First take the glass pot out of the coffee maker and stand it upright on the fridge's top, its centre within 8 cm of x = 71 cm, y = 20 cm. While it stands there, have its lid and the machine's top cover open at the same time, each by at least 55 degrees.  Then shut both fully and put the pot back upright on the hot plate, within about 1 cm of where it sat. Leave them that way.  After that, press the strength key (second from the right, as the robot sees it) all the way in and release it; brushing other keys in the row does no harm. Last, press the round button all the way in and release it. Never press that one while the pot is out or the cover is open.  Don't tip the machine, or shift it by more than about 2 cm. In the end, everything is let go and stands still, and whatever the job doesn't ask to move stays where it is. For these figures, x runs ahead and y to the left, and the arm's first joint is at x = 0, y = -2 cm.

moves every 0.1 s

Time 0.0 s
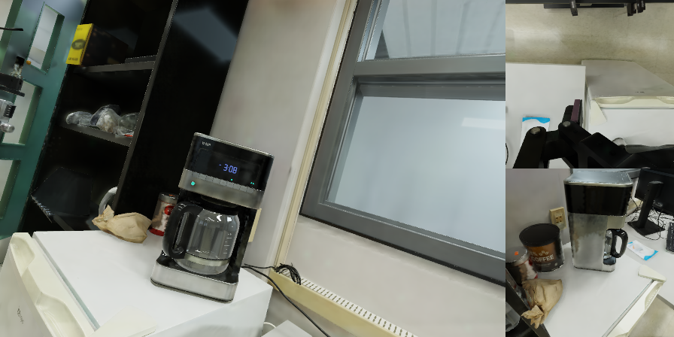C499 R436447290490599503417490555087e366385196

R506506511502497499460
R512513521504494498460
R518520532507491497460
R521525539508489497460
R522526542509489497465
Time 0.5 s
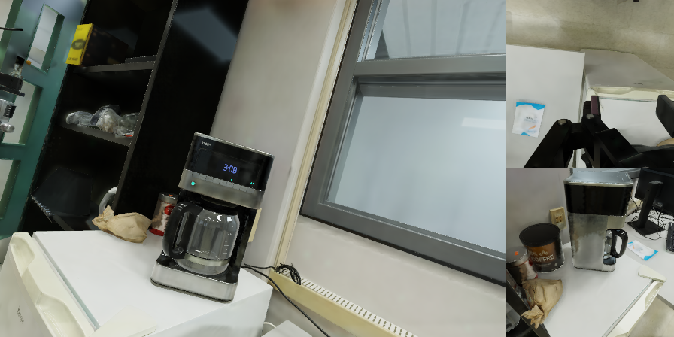C499 R441452298493600507413490548053e369383200

R516519532507492498474
R516518532507492498483
R518517534508490498492
R520520539510489497500
R516516532508491498500
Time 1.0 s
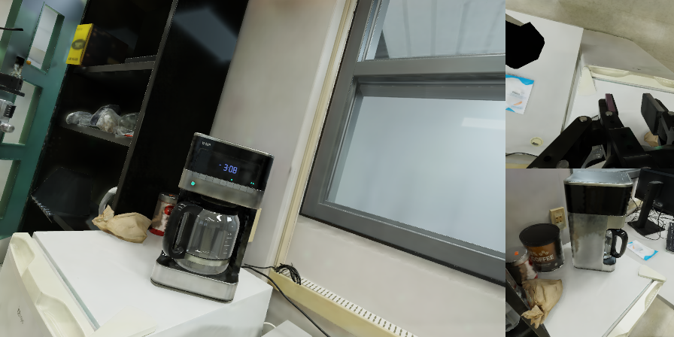C499 R447459310495599514408490537031e375380206

R517518533508491498500
R519519535508490497500
R521520540509489497500
R517516532507492498500
R519517534508491498500
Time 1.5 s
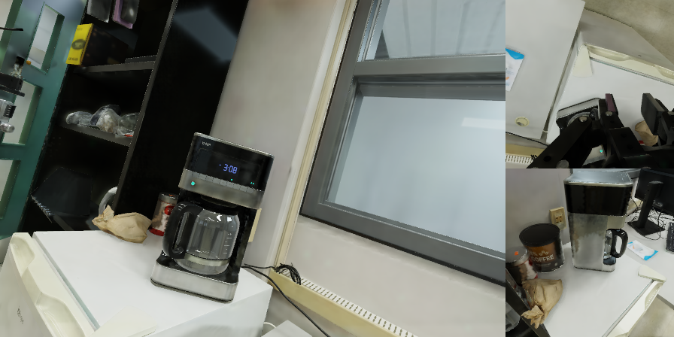C499 R452467320496598522404490526031e381379214

R521517537509490497500
R525518542510489496500
R521514534507492497500
R522515536507491497500
R523516539508489497500
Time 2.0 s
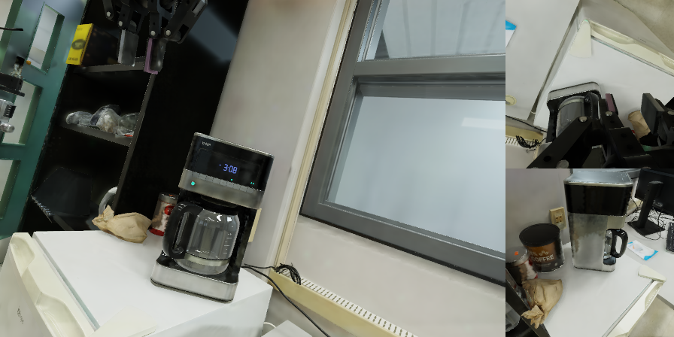C499 R458474331496595530401491514031e388378223

R526518543509488497500
R523515535507490497500
R524517536507490497500
R525518538509488497500
R527521542510487497500
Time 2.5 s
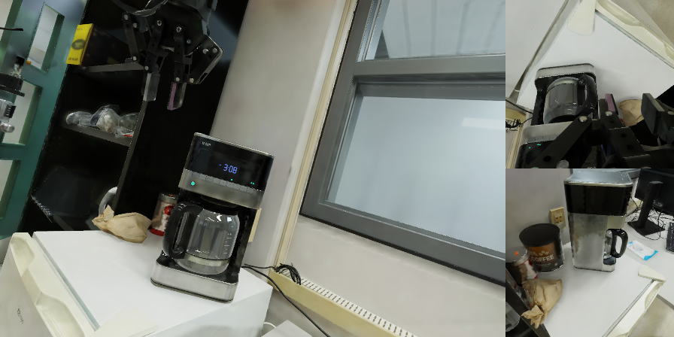C499 R462481342492592538400491501031e393379234

R524516534508490497500
R525519535507489497500
R525520538508487497500
R525520539509486497500
R527525539510484498500
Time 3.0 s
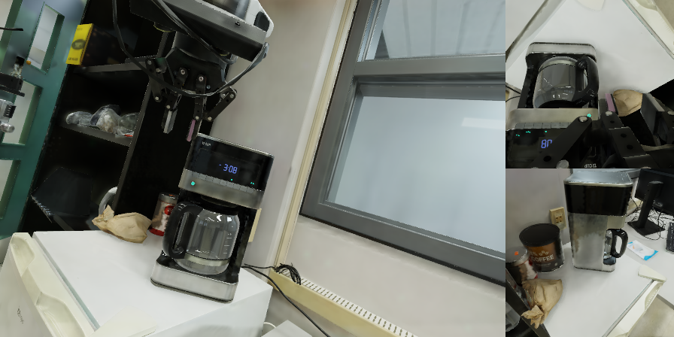C499 R468489353487588545401493485031e399383248

R528527539510482500500
R525523535509483500500
R525525536510481501500
R523526538511479502500
R519519532509484502500
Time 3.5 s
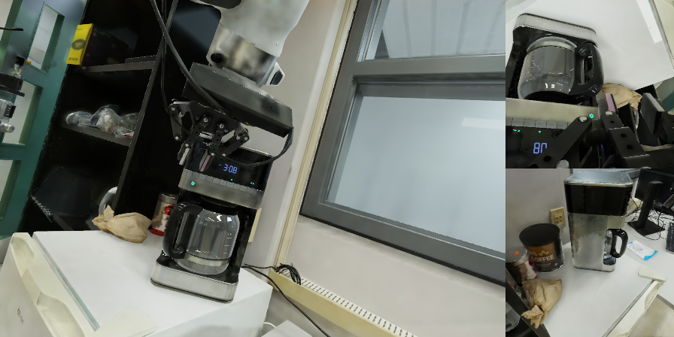C499 R474499363475583550407494464031e409391262

R520521531509483503500
R519523532510480504500
R519525535512477505500
R522528536513476505500
R519522529510483504500
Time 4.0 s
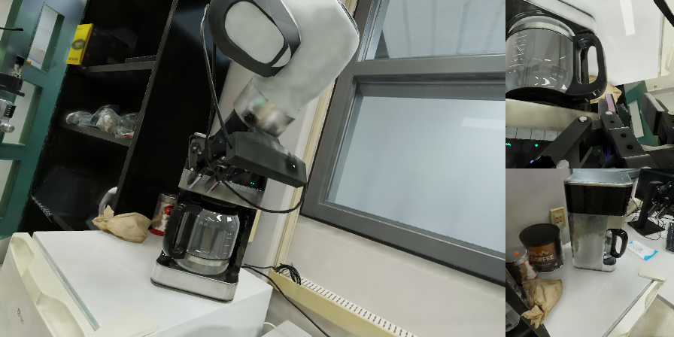C499 R478510372457575550420494440031e422406273

R518521528509484503500
R515516527509485503500
R514512526509485503500
R513509521508488502500
R513509517506489502500
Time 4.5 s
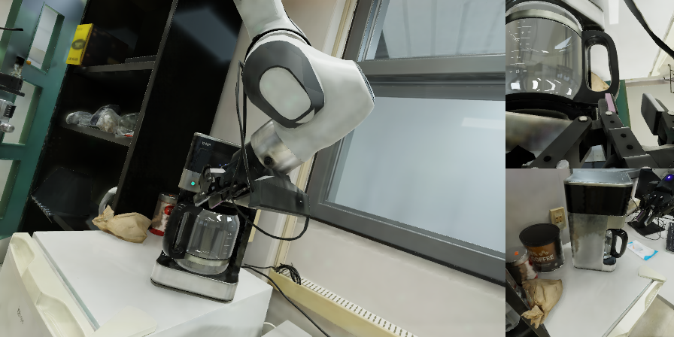C499 R481517379445569548431496427031e432422278

R512507514505490501500
R511506513505491501500
R510505511504492500500
R509505510504492500500
R509505509504492500500
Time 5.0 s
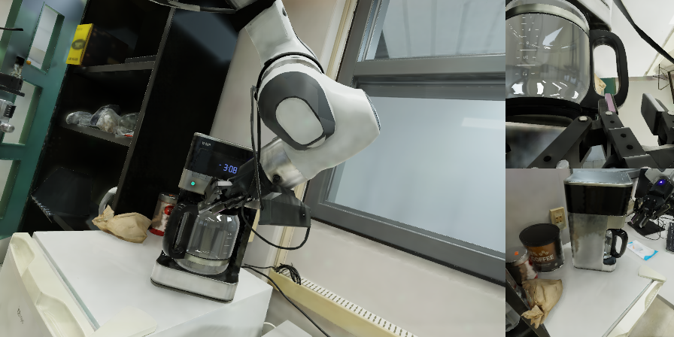C499 R483520382440565546437498422031e437432280

R508504508503492500500
R508502505503494500500
R507501504502496500500
R506499502501497499500
R504497502
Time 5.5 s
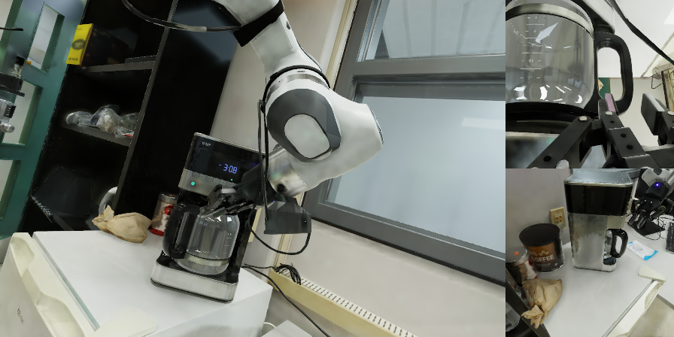C499 R484522384438564545441499419031e440439280

R503495501
R502495501
R502496500
R502499500
hold
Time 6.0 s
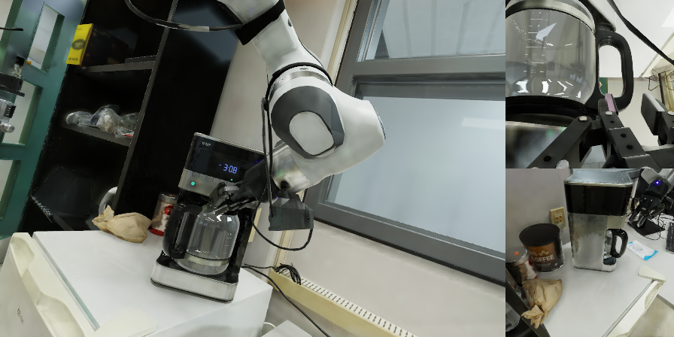C499 R485521384438565544442500418031e440440280

hold
hold
hold
hold
hold
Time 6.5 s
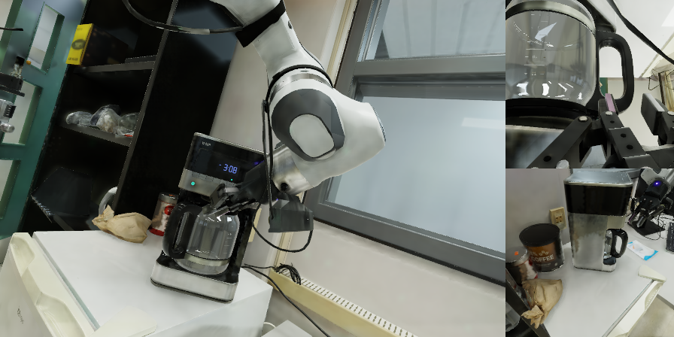C499 R485521384437564544442500418031e440441280

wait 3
R492509502
R485519504
R476530506500501500500
R471540508
R476535507
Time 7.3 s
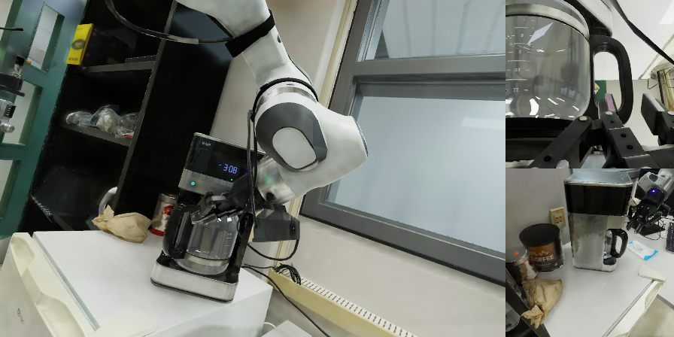C499 R480527385436564543442498418031e439442281

R476533508502502498500
R476531509502503498500
R477527511503503498500
R476523512503503498500
R478519514503502498500
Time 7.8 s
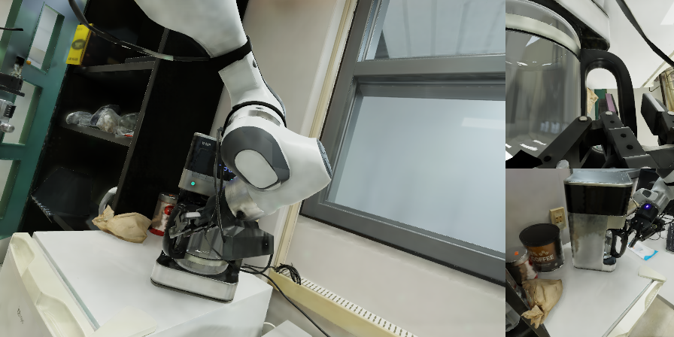C499 R470538389437564543442497419031e436442284

R479516515502502498500
R486511510502502498500
R493508506502502498500
R499505502502502498500
R502504501502502499500
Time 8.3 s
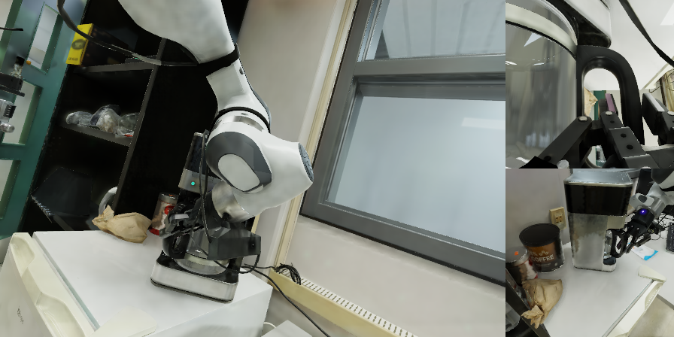C499 R465541392437564543442497418031e434442286

R502504500502502499500
R502504500502502499500
R501504500502502498468
R501503499501501499468
R499500498501501499471
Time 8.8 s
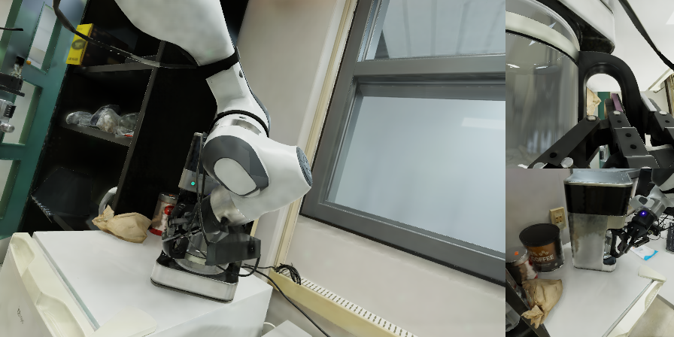C499 R465542392438564545441499420017e434442286

R499498499500500499480
R500497499500500499485
R500497500500500499485
R500497499500500499485
R500497499
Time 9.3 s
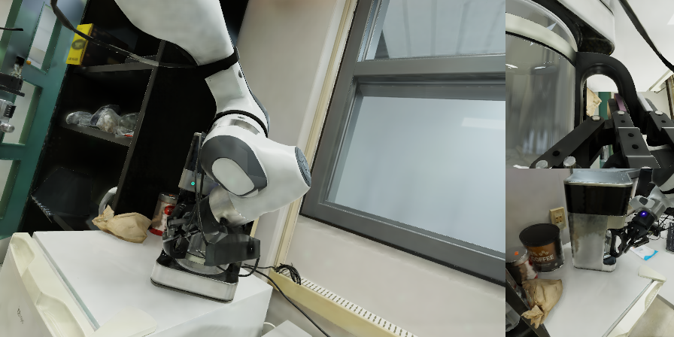C499 R465543392438564546440500420014e434442286

R500497499
R500497499
R500497500
R500492495502499499490
R501487490505498497490
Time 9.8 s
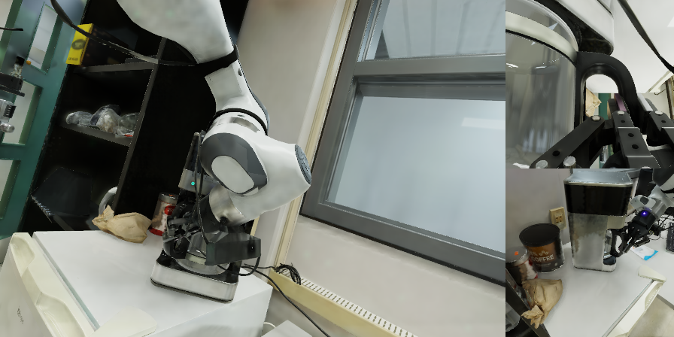C499 R466542391439565546441501420014e434440286

R501488477505498497490
R501488466504498498490
R498488457503499500490
R495488453503499501490
R494489464503500501490
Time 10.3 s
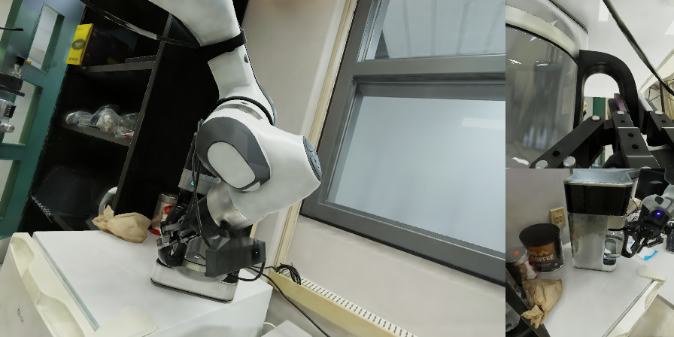C499 R467542380440566546442504418014e434431282

R484488467503499501490
R475488469503498501490
R471488474503497501490
R464487477502496501490
R458487481502495501490
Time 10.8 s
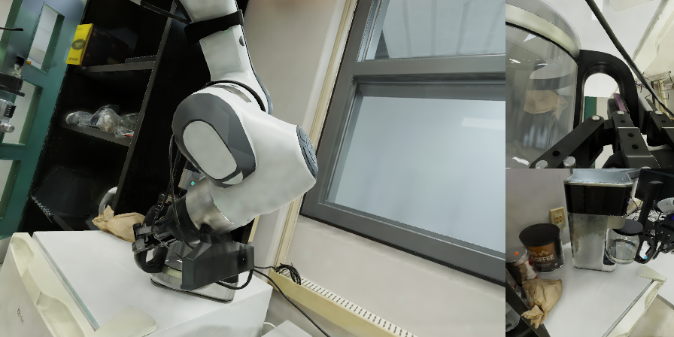C499 R460541365438565544444504417014e432420278

R455487485503495500490
R450487493503494500490
R448487501503494500490
R448487506502493500490
R449488514503493500490
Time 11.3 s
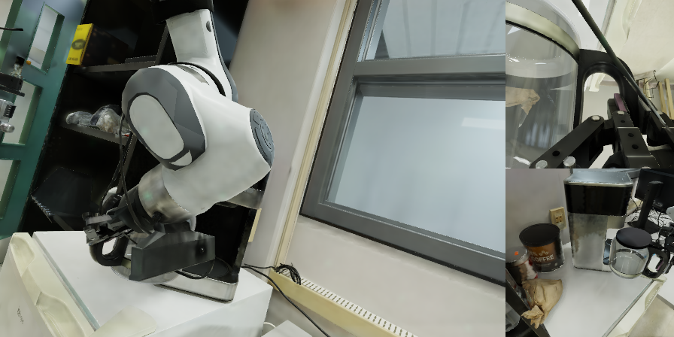C499 R442541360435565539451503413015e426412276

R451488520503493500490
R454489523503493500490
R456490526503493500490
R457490527503494500490
R460491527503494500490
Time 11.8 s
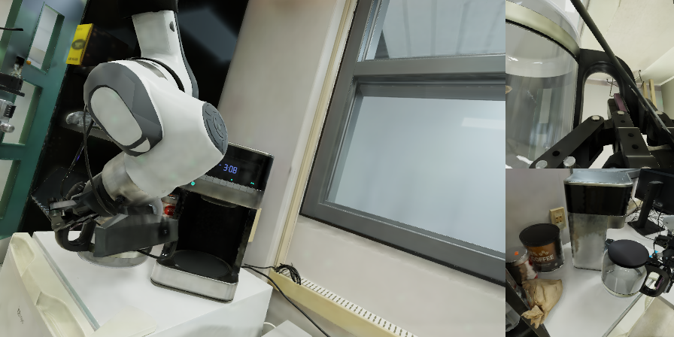C499 R424541365432565533459503409015e420410279

R468498524503496500490
R476503522503497501490
R484506519503498501490
R490507518503498501490
R496509518503499501490
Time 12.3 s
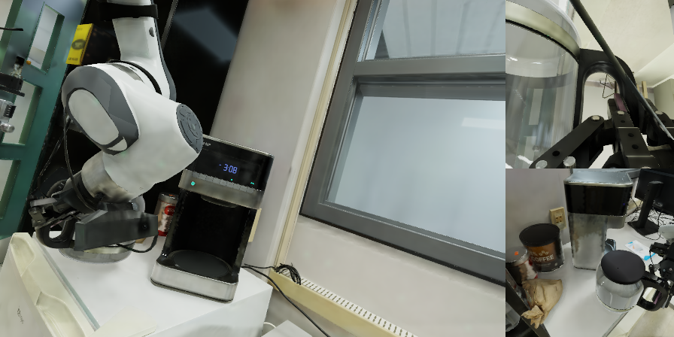C499 R415544366431566530462503407015e418411281

R499509518504499502490e513516505
R500509518504500502490e514516504
R501508519504500502490
R502507519504499502490
R503506520504499502490
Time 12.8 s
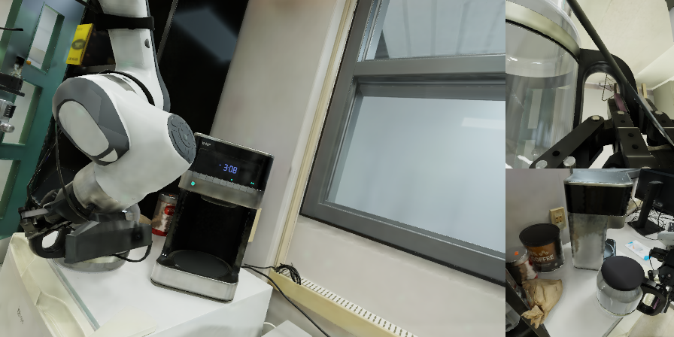C499 R414548366432567530462503407015e419413282

R503504521504499502490
R504501522505499502490
R504498522505499502490
R504497522505500502490
R504496522504500503490
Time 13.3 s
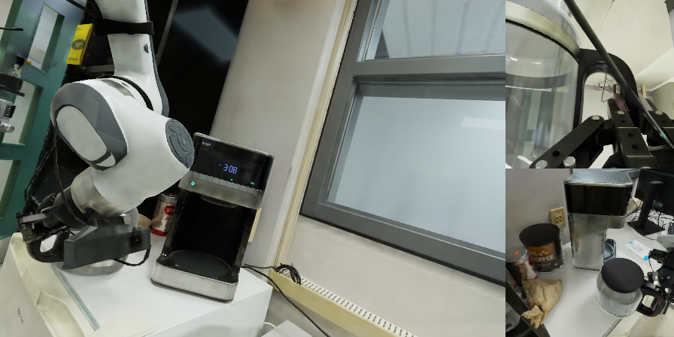C499 R414550366432567530462503407015e420414283

R503496522504500503490
R504496520504500502490
R504496516503499502490
R504496511
R502496505
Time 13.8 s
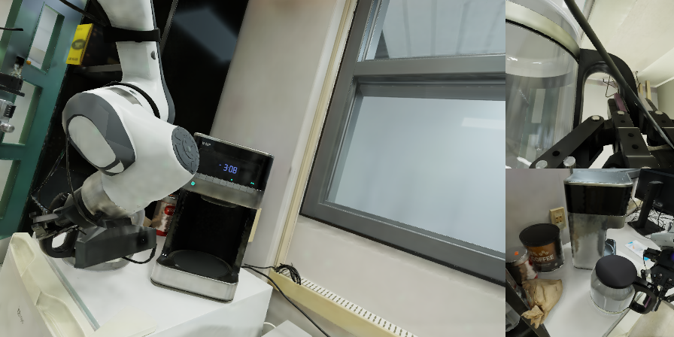C499 R415549371431564533462506408015e422417283

R500497500
R498498497
R498499496
R498499497
R499499497
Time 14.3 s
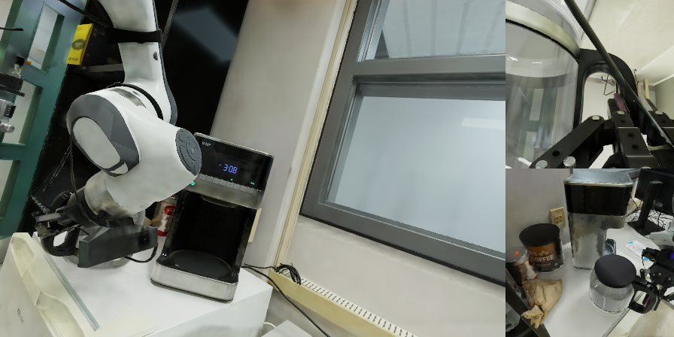C499 R415549371430564532463506407015e422417283

R499499498
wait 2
R499505497
R499511496
R499514496497500501490
R499516496496500501490
R501513498496500501490
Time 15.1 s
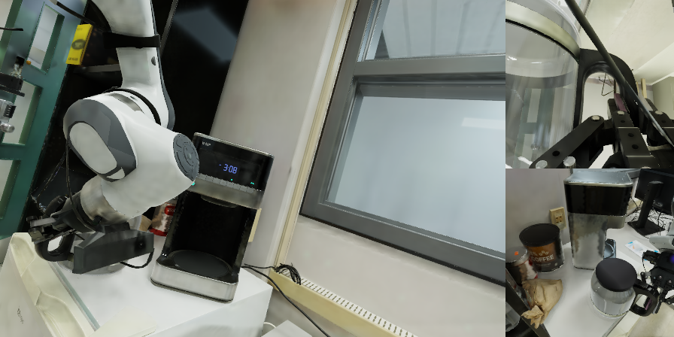C499 R414552370429564530464503407015e423419284

R502509501
R503505503498500500519
R503504503499501500519
R503504503499501500519
R503506501498501500512
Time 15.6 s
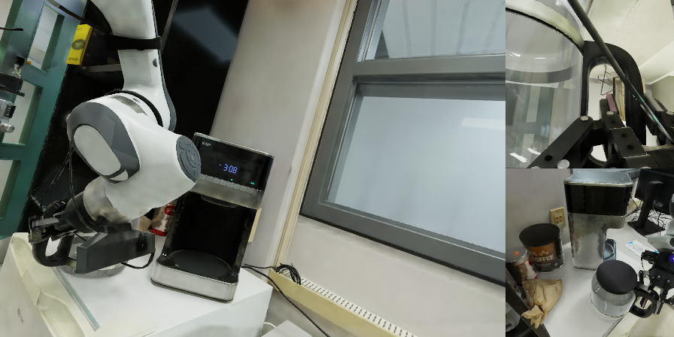C499 R415551371429563530464503407032e423419284

R501508499
R500509498
R499508498
R498505499
R499502500
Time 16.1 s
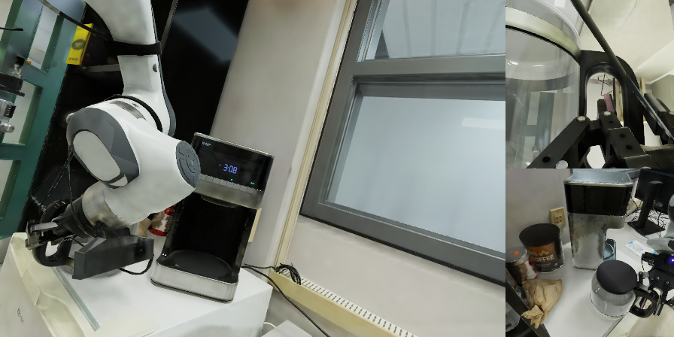C499 R414554370428564529463501407034e423421285

hold
hold
hold
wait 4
R509493495
R519486490499501500500
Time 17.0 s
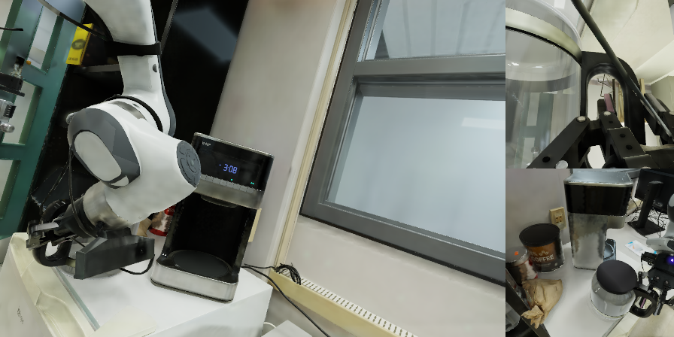C499 R416554370429564529463501407034e423420285

R527476487500505501500
R531466486501508503500
R527459489503514505500
R521456490505519507500
R513455493507523508500e503464465
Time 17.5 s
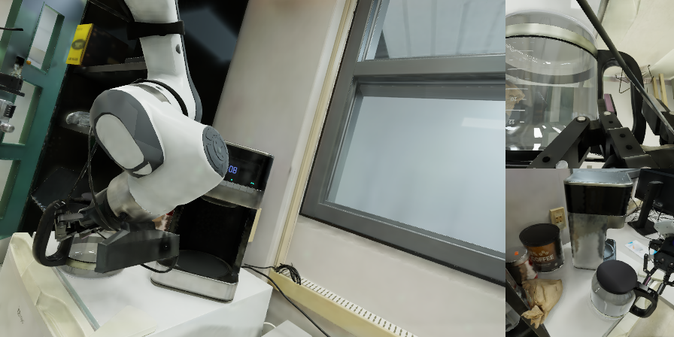C499 R428545369432562540451501413033e425415279

R508456495508525508500e500464464
R504461499508526506540
R504466501508527504540
R500472504506527501540
R498476507505527500540
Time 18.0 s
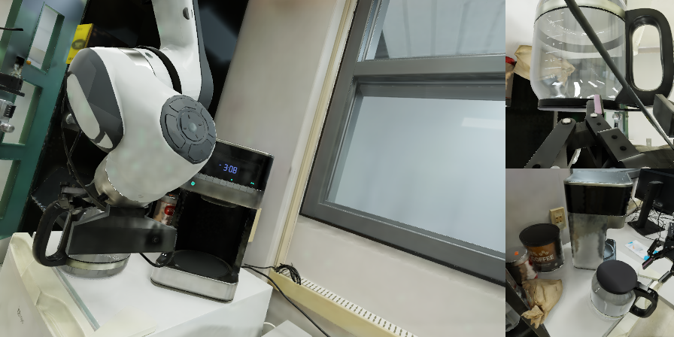C499 R432533372443552563427502432053e425407272

R496480511503527498534
R495483513502526497526
R494487513501524497518
R494491510500521497509
R494494507499518497500
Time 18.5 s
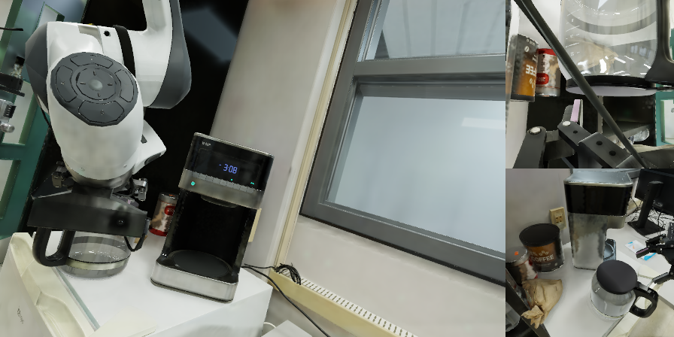C499 R431528382468548581408504462087e419402271

R496496503499513497500e479490503
R497497501498510497500e479491504
R498497500498509496500
R499496500498510496500
R500495501499510496500
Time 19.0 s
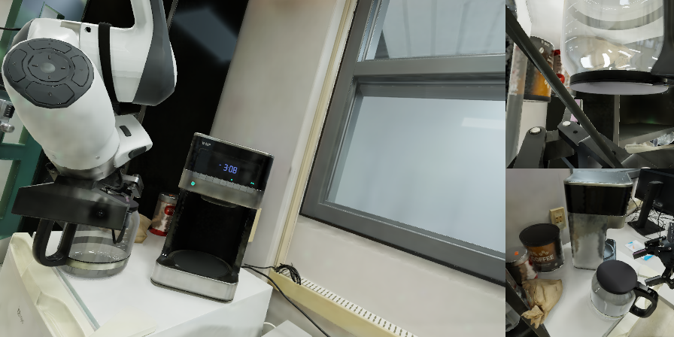C499 R429527385479549585404504474087e414401273

R501496501499510496500e477492505
R502497499499508497500e476493506
R501498497498505497500
R499496497499503498500
R501495496
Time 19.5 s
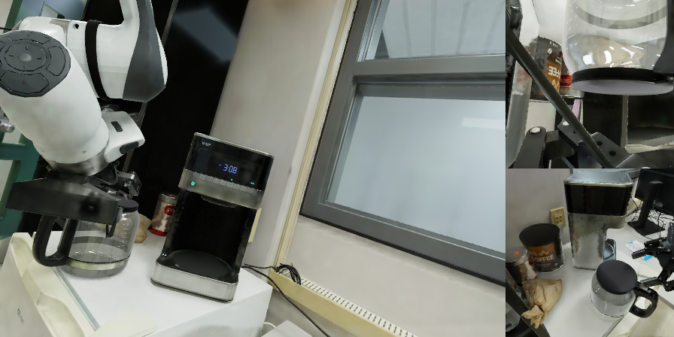C499 R429527387485550585402506480087e409401276

R503496495
R503497494
R501498494
R498499494
R497499495
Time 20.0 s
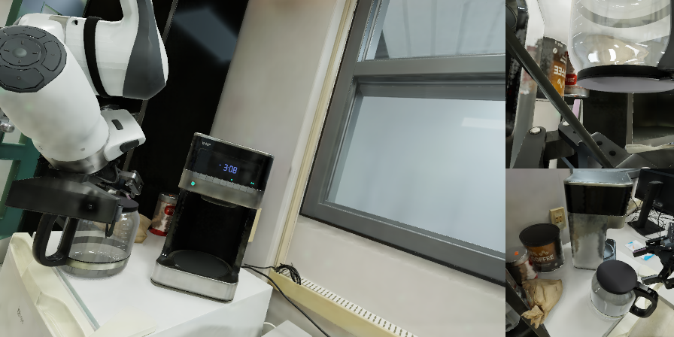C499 R430526386487550586402506482087e408400275

R497500497
R499500498
hold
hold
hold
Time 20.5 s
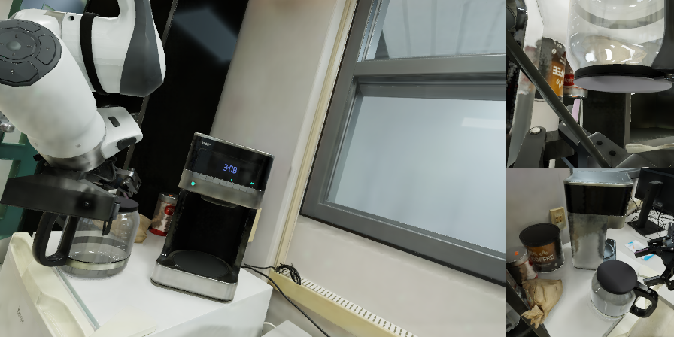C499 R429526385488550585402507482087e408399275

hold
R501507499
R501512498500501500500
R501516497
R500515499e490507514
R499516501e487509516
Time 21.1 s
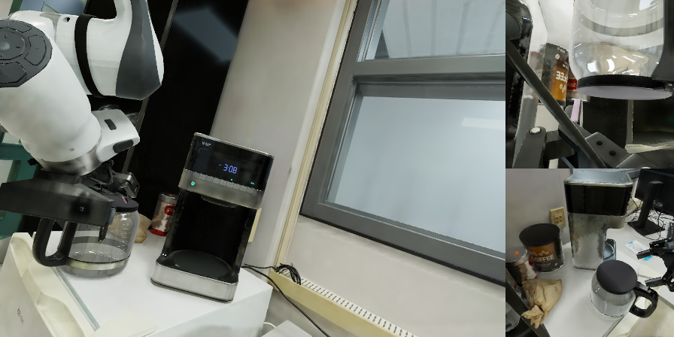C499 R430529383490551585402508483087e407400275

R497515504
R496516505
R498516504
R500517504502500502500e489512518
R500515504e486512518
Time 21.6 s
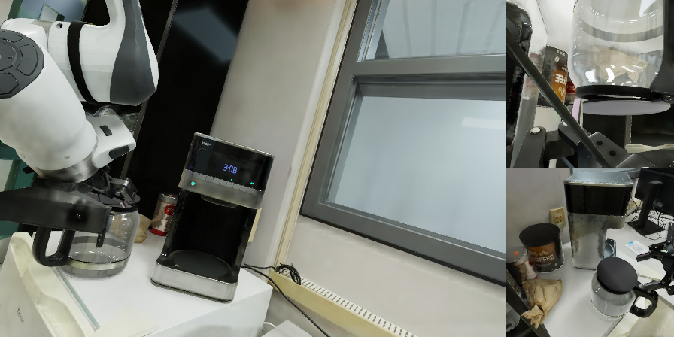C499 R430531383490551585402509483087e404401278

R498514504
R496512504
R497510504501500503500
R499509504501500503500
R500509503
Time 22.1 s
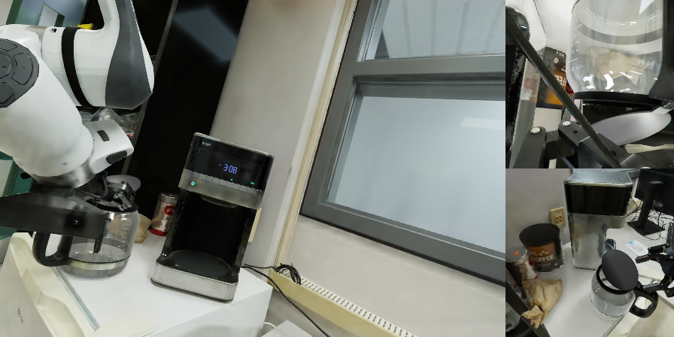C499 R430533384490550586402508483087e400402281

R500507503
R500506502
R500506502
R500506502
R499506504499495500500
R498505505499491500500
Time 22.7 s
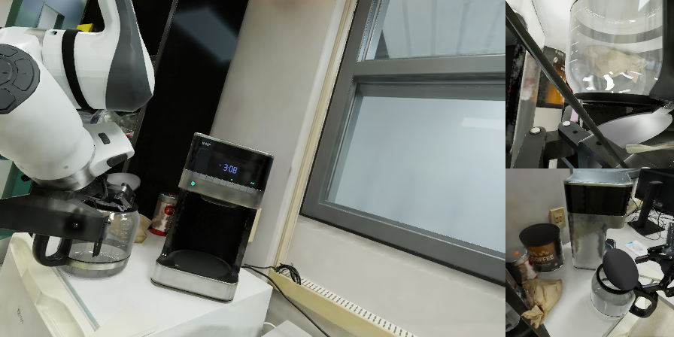C499 R429533384488549586402507482087e400403281

R497505506499487499500
R497504506499486499500e498509510
R497504506499485499500e498510510
R497503506499485499500
R496502506499485497500
